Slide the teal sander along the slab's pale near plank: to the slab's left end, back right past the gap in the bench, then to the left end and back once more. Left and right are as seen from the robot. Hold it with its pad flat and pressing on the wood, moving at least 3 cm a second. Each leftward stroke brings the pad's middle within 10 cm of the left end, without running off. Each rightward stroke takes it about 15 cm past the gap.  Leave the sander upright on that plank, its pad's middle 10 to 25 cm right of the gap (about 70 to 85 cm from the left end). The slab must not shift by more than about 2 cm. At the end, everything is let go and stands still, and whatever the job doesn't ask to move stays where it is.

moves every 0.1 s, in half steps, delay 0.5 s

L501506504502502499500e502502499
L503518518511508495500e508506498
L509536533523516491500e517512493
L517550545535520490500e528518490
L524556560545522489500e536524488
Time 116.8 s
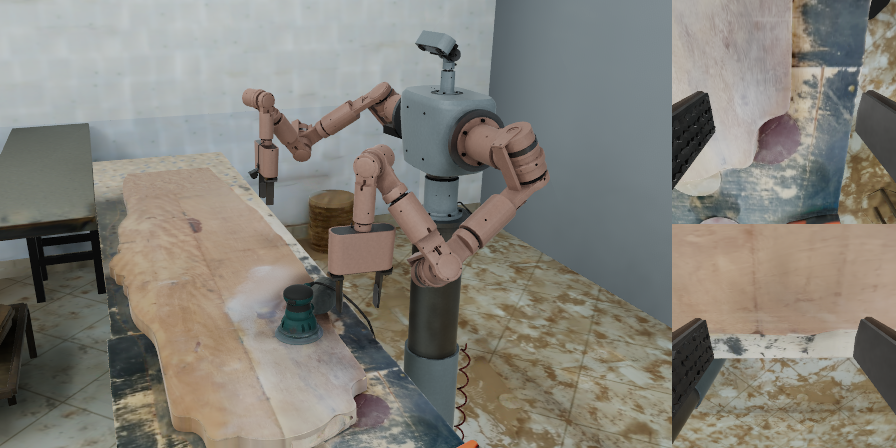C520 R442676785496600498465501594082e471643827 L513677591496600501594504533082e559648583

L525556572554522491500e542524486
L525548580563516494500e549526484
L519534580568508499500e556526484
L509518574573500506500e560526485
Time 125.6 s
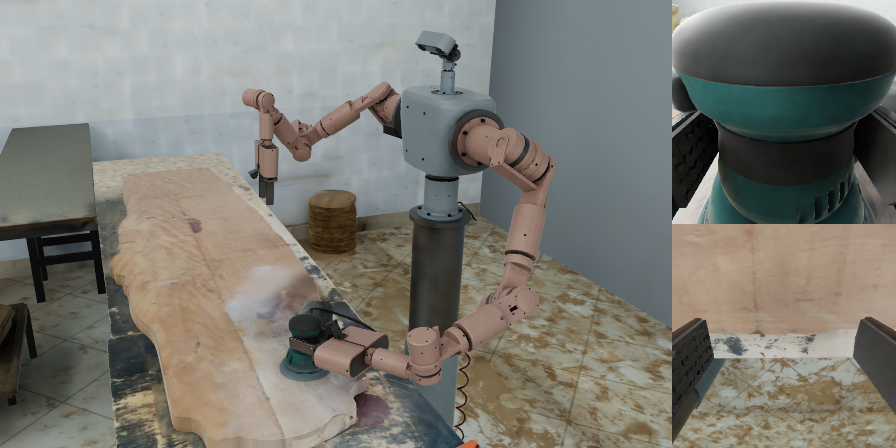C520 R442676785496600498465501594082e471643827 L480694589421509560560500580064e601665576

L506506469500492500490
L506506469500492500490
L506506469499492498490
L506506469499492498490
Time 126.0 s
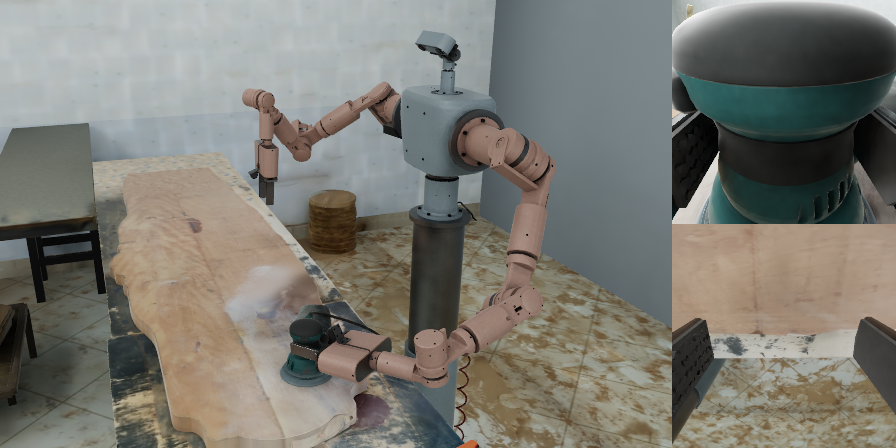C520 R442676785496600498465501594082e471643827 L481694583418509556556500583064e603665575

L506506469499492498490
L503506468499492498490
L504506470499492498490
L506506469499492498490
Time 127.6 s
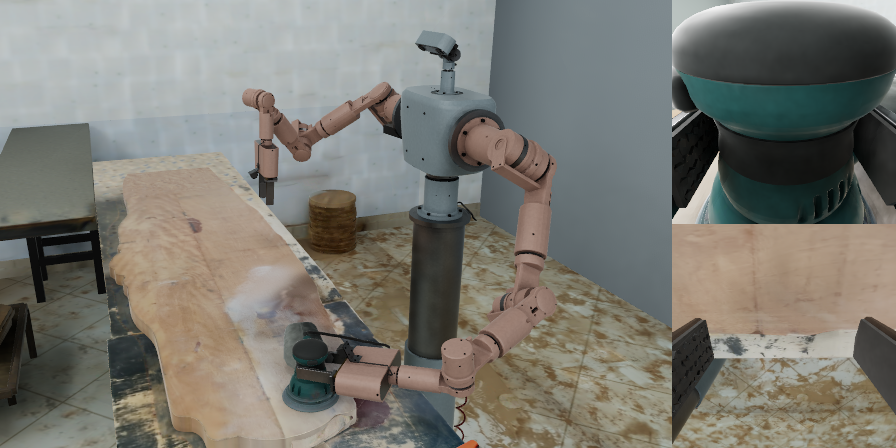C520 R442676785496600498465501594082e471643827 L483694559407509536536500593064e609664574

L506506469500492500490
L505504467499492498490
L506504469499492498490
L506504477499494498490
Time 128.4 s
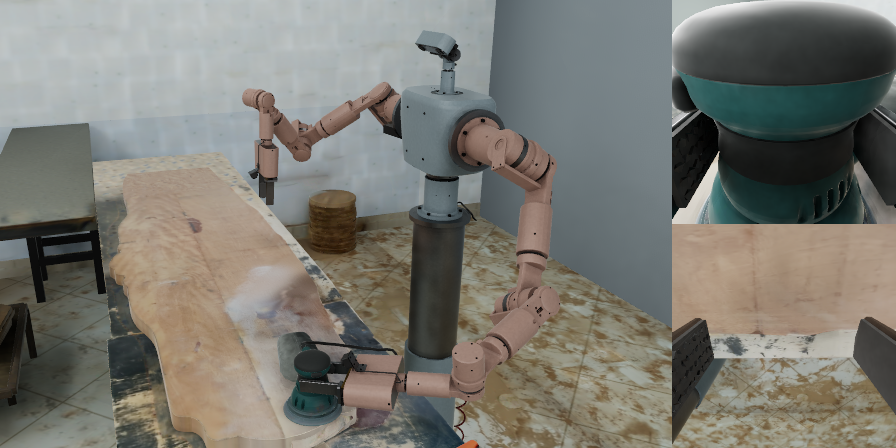C520 R442676785496600498465501594082e471643827 L485694546403509524525500597064e611664573

L496504528500506500490
L494502529500506500490
L494502529499508498490
L494502531499508498490
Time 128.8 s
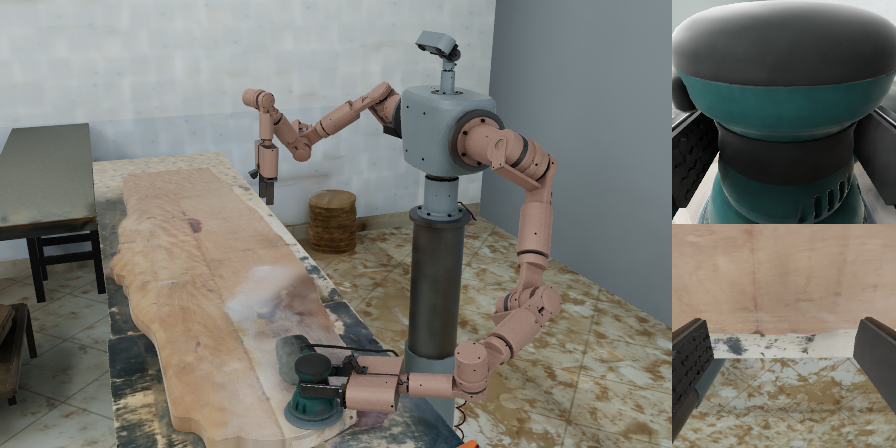C520 R442676785496600498465501594082e471643827 L485694545403510523523500597064e612664573

L494502529500506500490
L494504531498506501490
L494502529500506500490
L496504528500506500490
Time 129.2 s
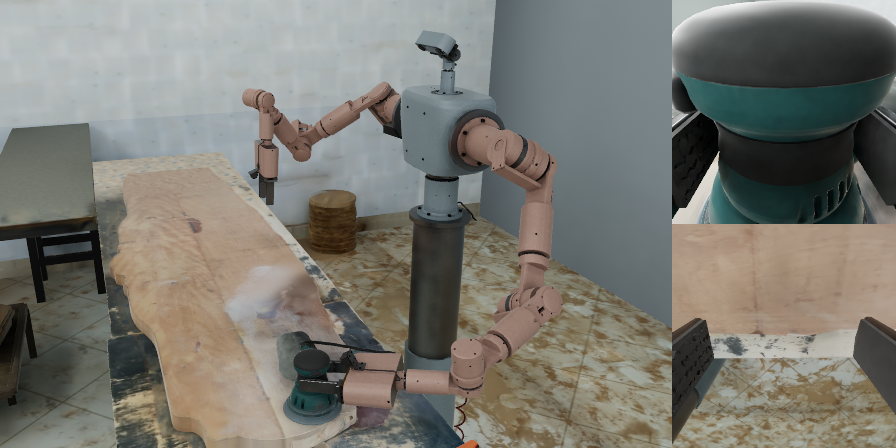C520 R442676785496600498465501594082e471643827 L484694550404510527527500596064e612664573

L496502528500506500490
L494502529500506500490
L494504531499506498490
L494502529499506498490
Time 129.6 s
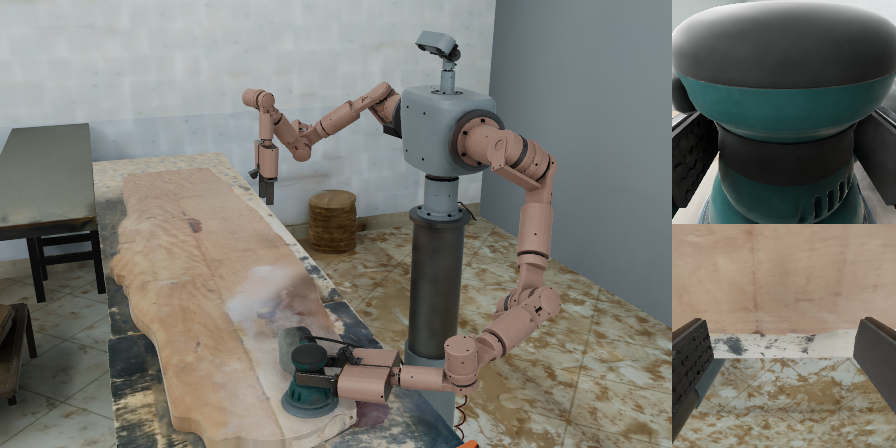C520 R442676785496600498465501594082e471643827 L482694556405510530531500595064e611665574

L494502529500508500490
L494502529500506500490
L494502529500506500490
L496504530498506501490
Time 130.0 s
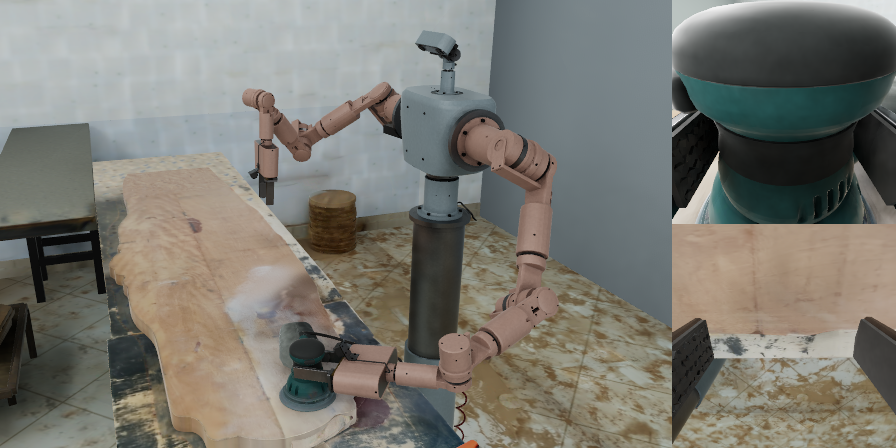C520 R442676785496600498465501594082e471643827 L481694562407510535535500594064e611665575

L494502529499506498490
L494502531499506498490
L494502529500506500490
L494504529500506500490
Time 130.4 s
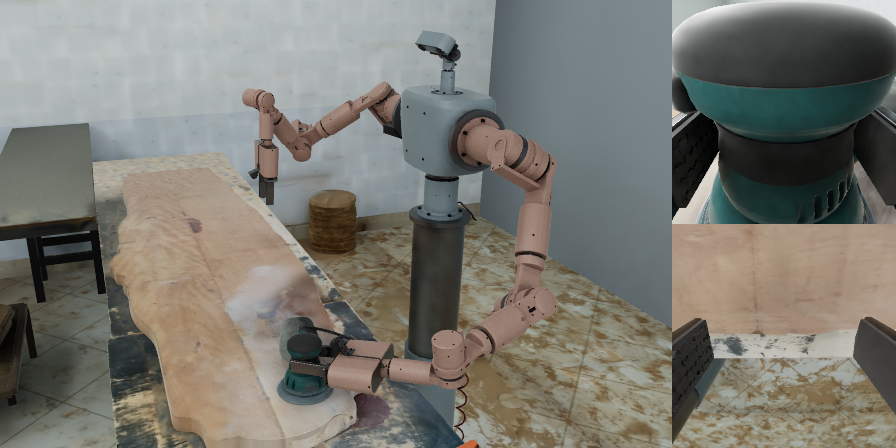C520 R442676785496600498465501594082e471643827 L480694567408510538539500592064e610666575

L494502529500506500490
L494502531500508500490
L496502528500508500490
L494502529
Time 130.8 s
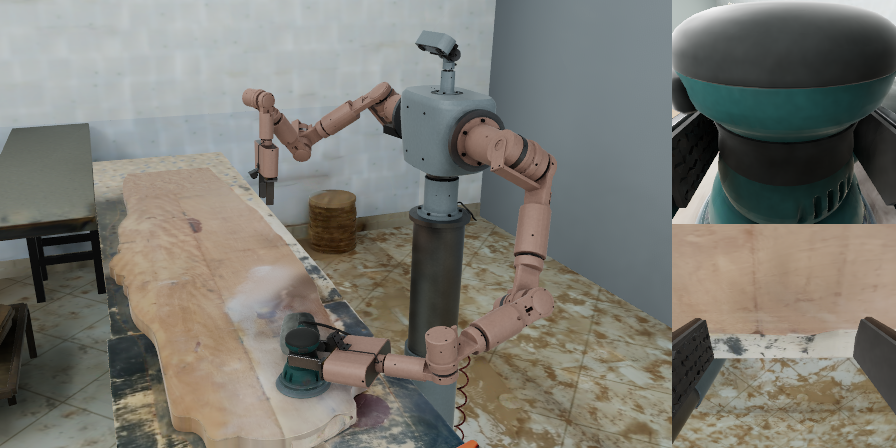C520 R442676785496600498465501594082e471643827 L478694573410510542542500591064e609666576

L494502529499504498490
L494502531499506498490
L496502528498506501490
L494502529498506501490
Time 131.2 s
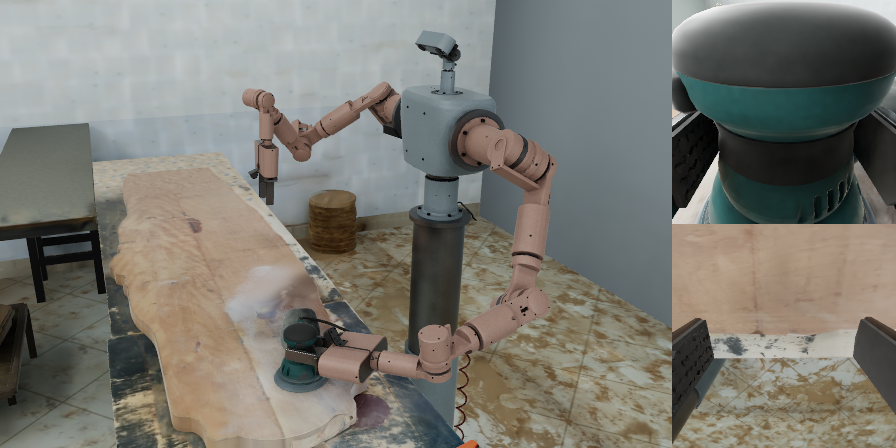C520 R442676785496600498465501594082e471643827 L477694580412510547547500588064e607667577

L494502529500506500490
L494502531500506500490
L494502529500506500490
L494502529
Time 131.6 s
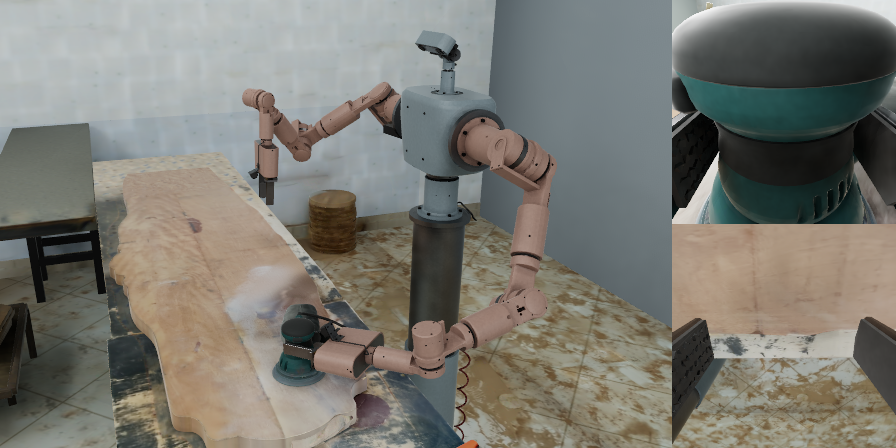C520 R442676785496600498465501594082e471643827 L476694585414510549550500587064e606667577

L494502529500504500490
L496502530
L494500529499504498490
L494502529499506498490
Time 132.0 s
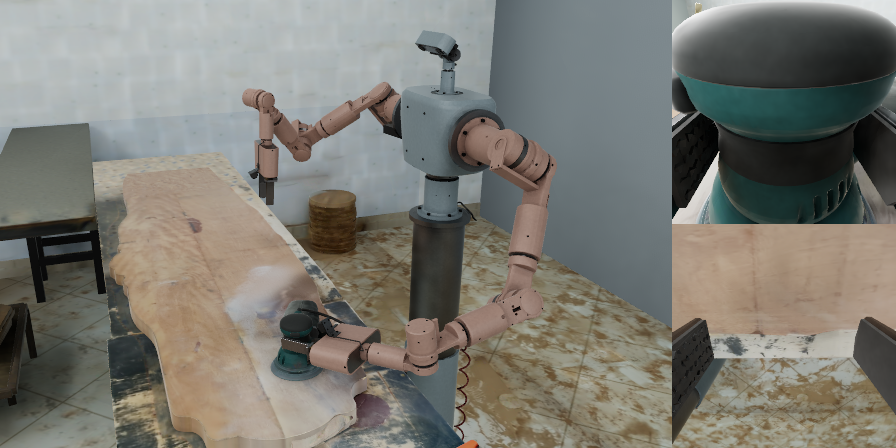C520 R442676785496600498465501594082e471643827 L474694591416510553554500584064e604668579

L494502529
L494502529498504501490
L496504528
L495502526500504500490
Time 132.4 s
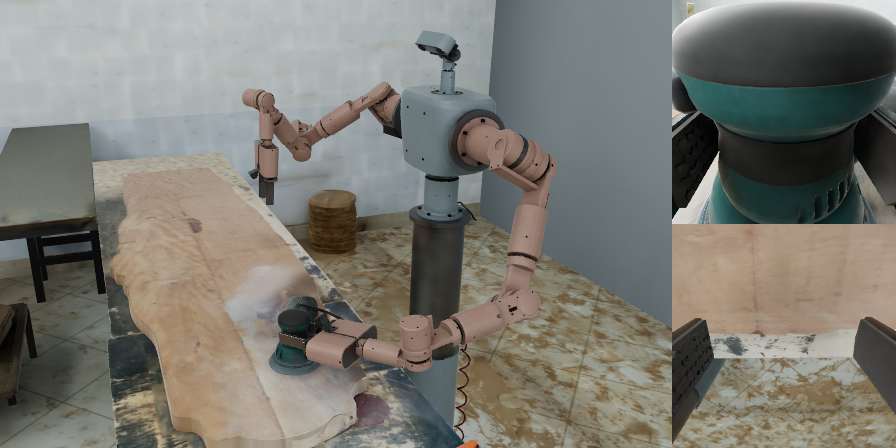C520 R442676785496600498465501594082e471643827 L473694596417510555555500583064e603669580

L494502531
L494502529500504500490
L494502529
L494500529500504500490
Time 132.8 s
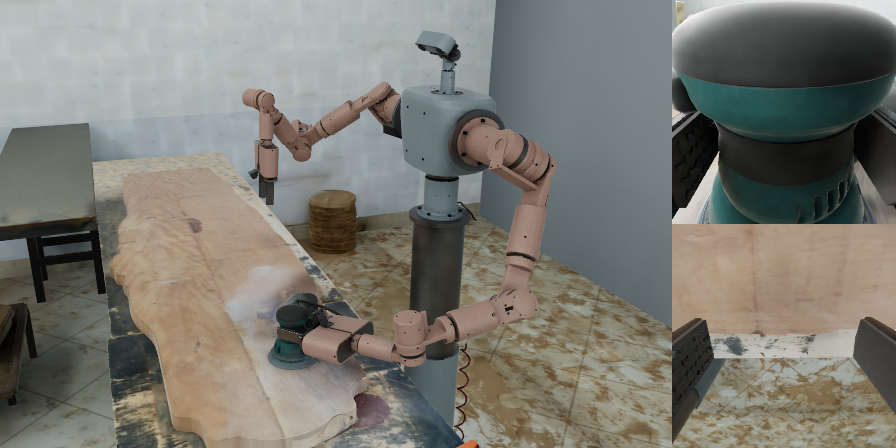C520 R442676785496600498465501594082e471643827 L471694603419511557558500582064e601669581

L494502531
L494502531500504500490
L496502528
L495502526500504500490
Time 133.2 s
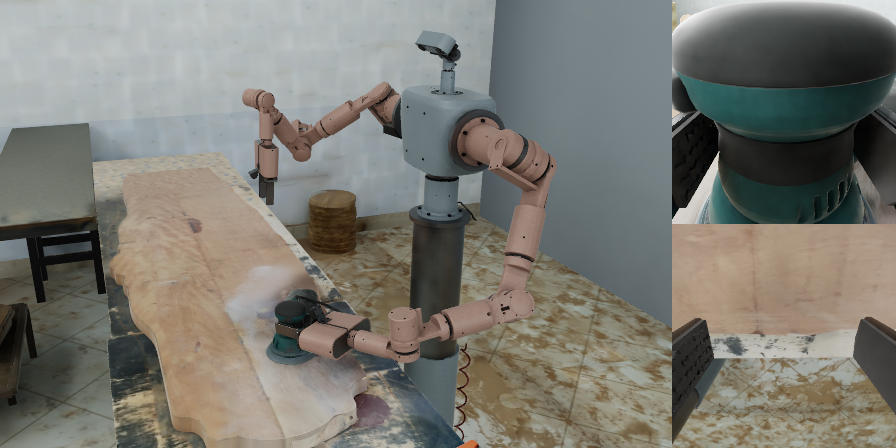C520 R442676785496600498465501594082e471643827 L470694608420510559560500580064e600670582

L494502529498506501490
L492500529
L494502529500504500490
L494502529
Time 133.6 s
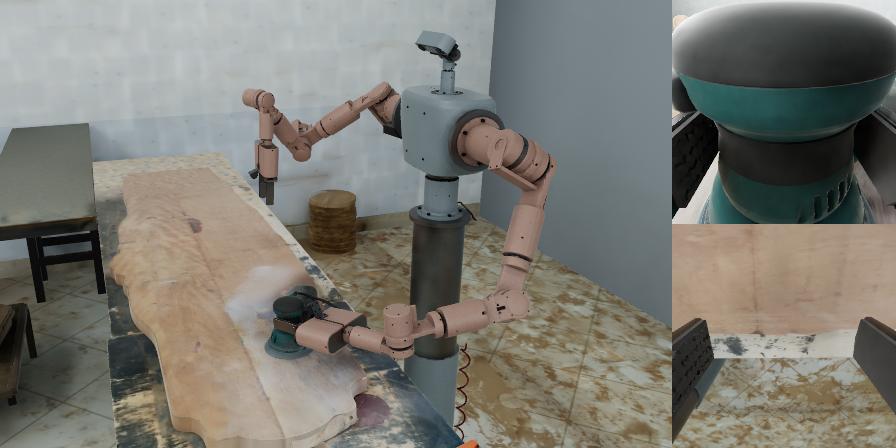C520 R442676785496600498465501594082e471643827 L469694614422510561561500579064e599671584

L494502529500504500490
L494502531
L494502529498504501490
L496502528
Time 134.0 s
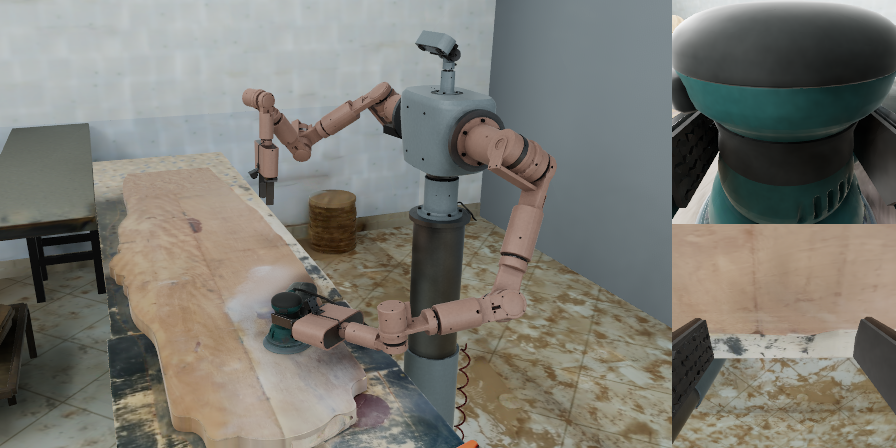C520 R442676785496600498465501594082e471643827 L467694620424510564564500577064e597671585

L494500529499504498490
L494502529
L494502529500504500490
L494502531500506500490
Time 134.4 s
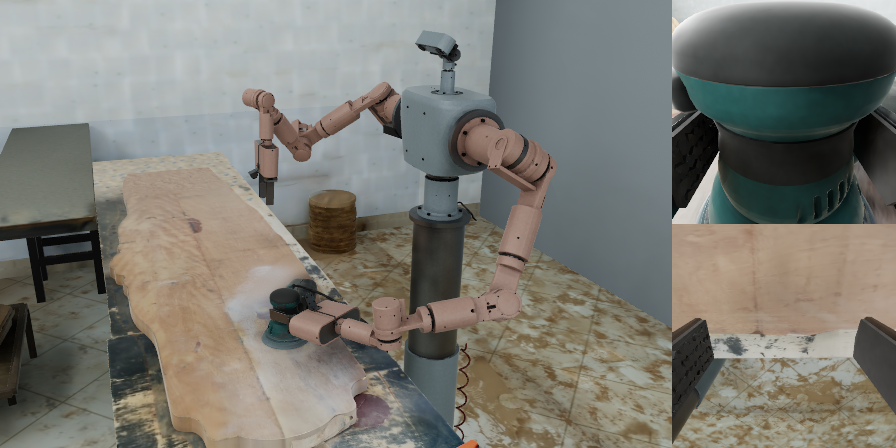C520 R442676785496600498465501594082e471643827 L466694625425510565566500575064e595672587

L494502529
L494500529498504501490
L496502528
L493502527500504500490
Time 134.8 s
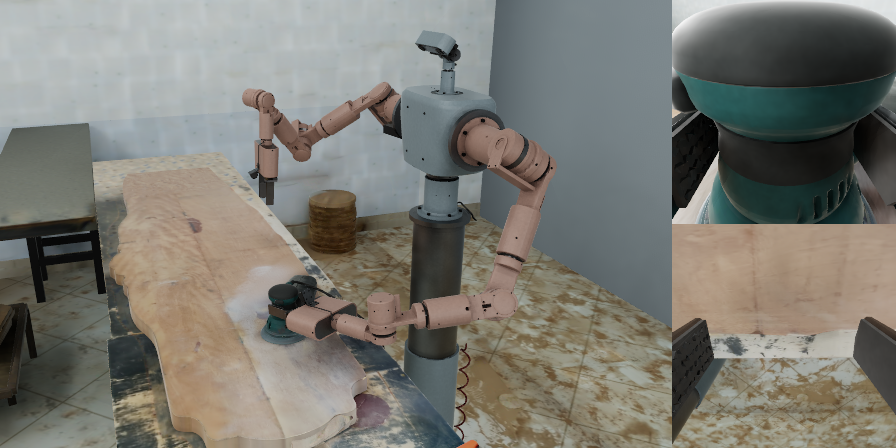C520 R442676785496600498465501594082e471643827 L465694632427510567568500574064e593672588

L494502529
L494500529500504500490
L494500531
L494502529500504500490
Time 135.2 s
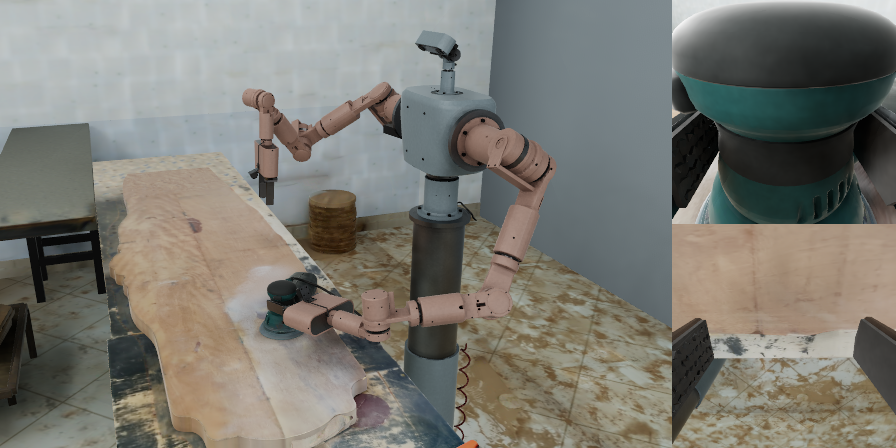C520 R442676785496600498465501594082e471643827 L463694637429511569570500572064e590673590

L494502529
L494500529500504500490
L494500529
L494502529
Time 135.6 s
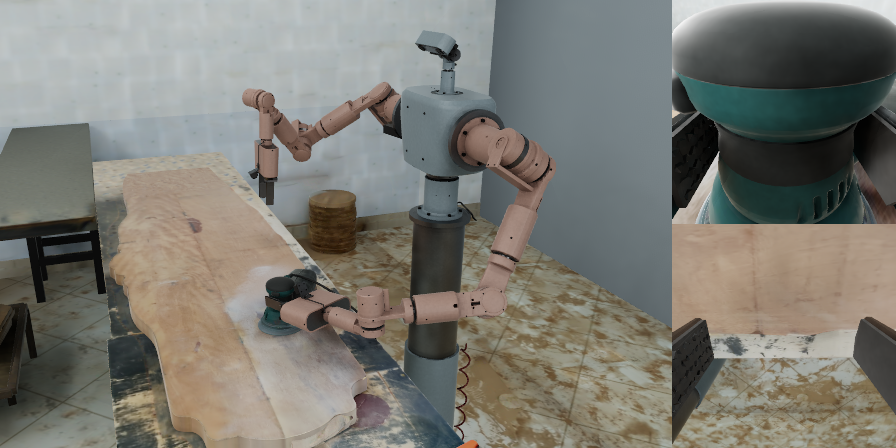C520 R442676785496600498465501594082e471643827 L462694643431510571572500570064e588673592

L494502529
L494502529
L494500529
L494500531
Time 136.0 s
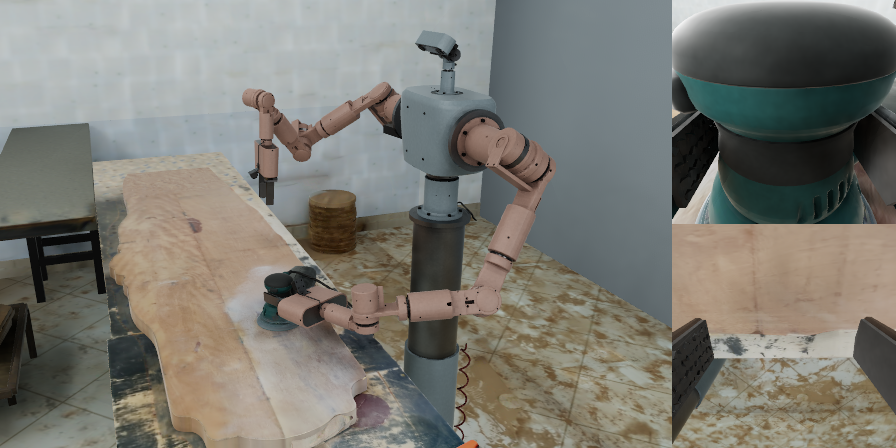C520 R442676785496600498465501594082e471643827 L461694648432510573573500568064e586673594

L494502531
L494502531498502501490
L493502527
L493500527
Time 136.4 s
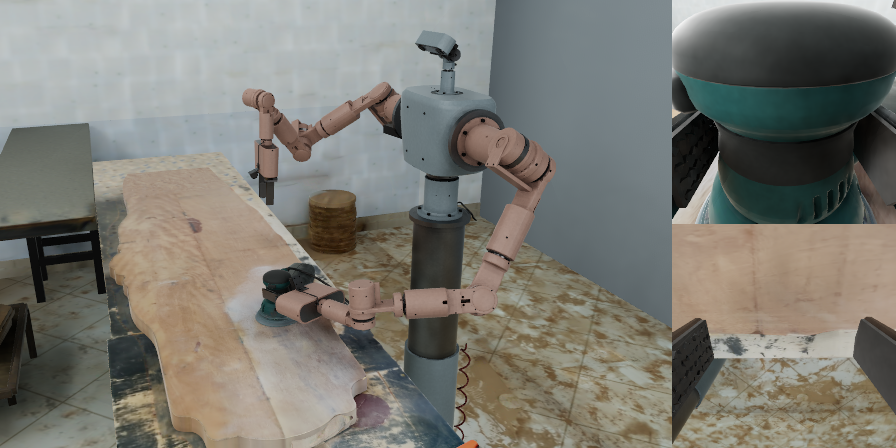C520 R442676785496600498465501594082e471643827 L459694655432510573573500568064e584674596

L494500529
L494502531
L494502531
L494502529
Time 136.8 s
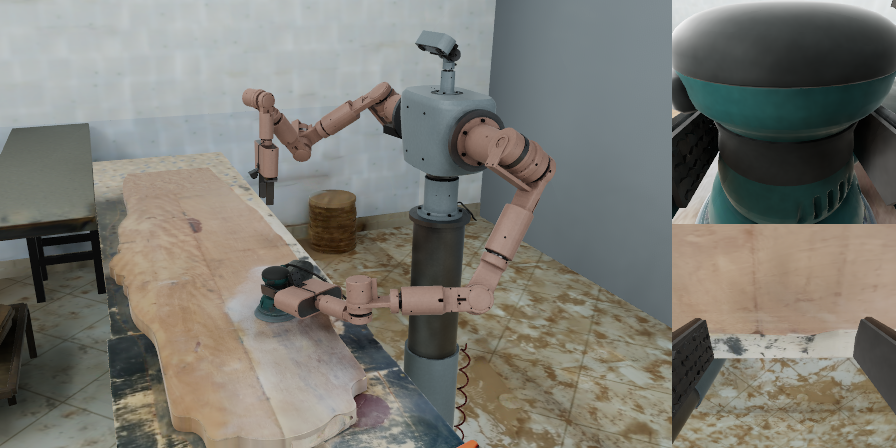C520 R442676785496600498465501594082e471643827 L458694660433510573574500567064e583674599

L494500531
L494500531
L496502528
L495502526
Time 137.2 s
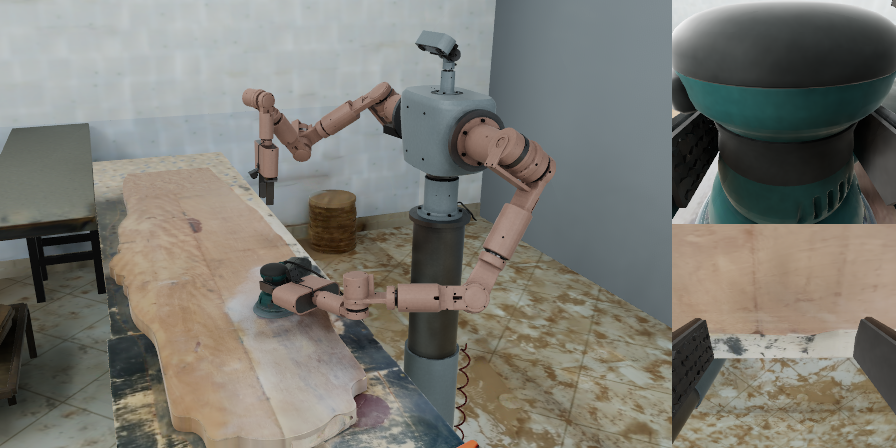C520 R442676785496600498465501594082e471643827 L456694666433510573574500568064e581675601

L494502529
L494500531
L494500531
L494502529
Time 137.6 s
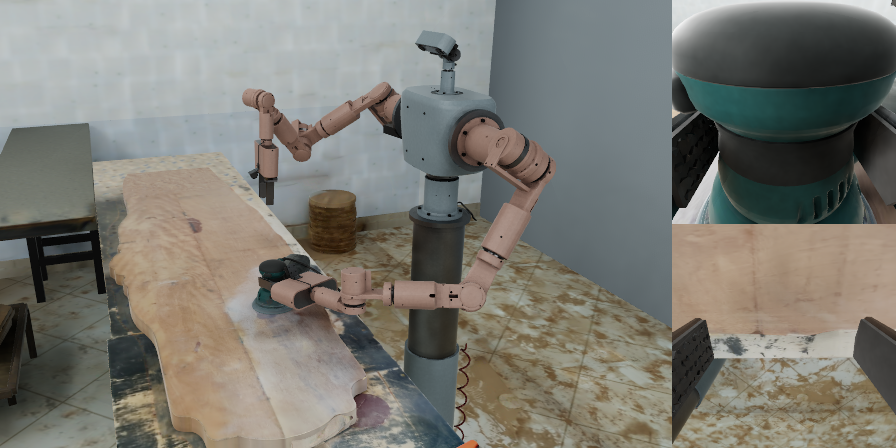C520 R442676785496600498465501594082e471643827 L455694671433510573574500567064e580675603

L494500529
L494500531
L494502529
L494502529
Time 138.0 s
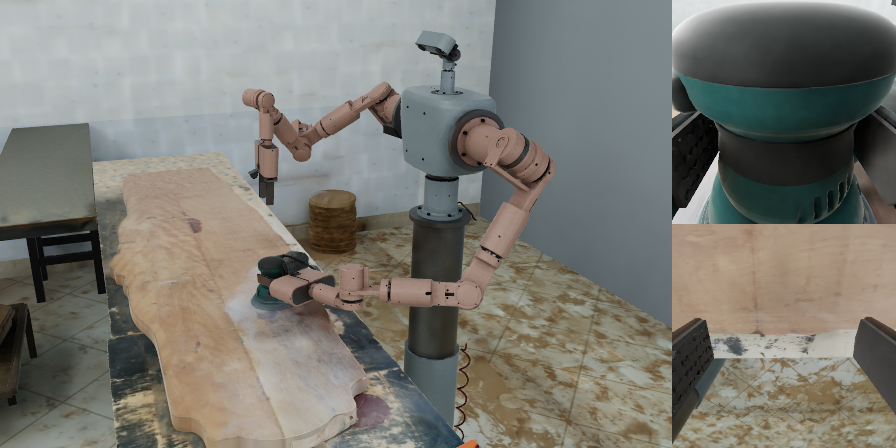C520 R442676785496600498465501594082e471643827 L454694678433510573574500567064e578676607

L494500529
L494500529
L494500529
L494500531
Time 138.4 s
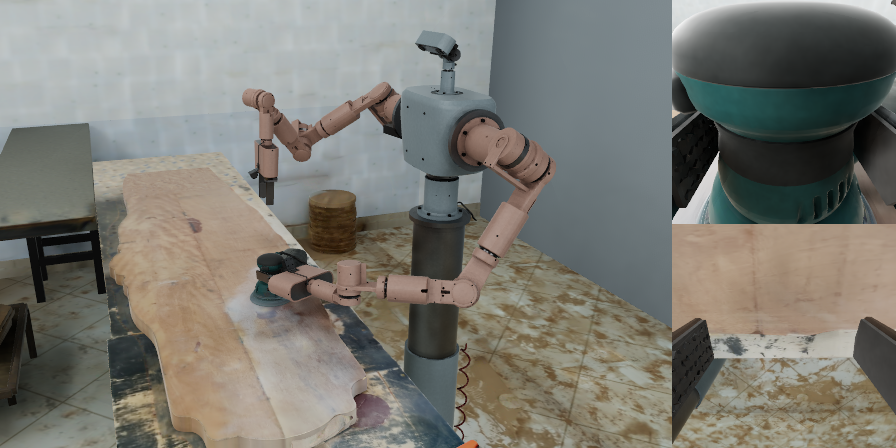C520 R442676785496600498465501594082e471643827 L452694683433510573574500567064e576676610

L494502531
L494500531
L493500527
L494500529
